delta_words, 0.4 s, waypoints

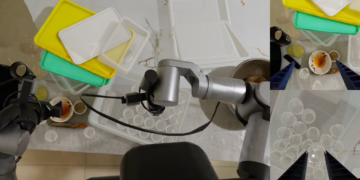R 58 963 185, -18 98 -3, -16 0 99, 41. L -316 894 181, 9 82 56, 98 1 -18, 103. Camera 1068, 0 97 23, 100 0 0

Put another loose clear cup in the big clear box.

R left 67 down 14 away 14 ccw 3 close 2
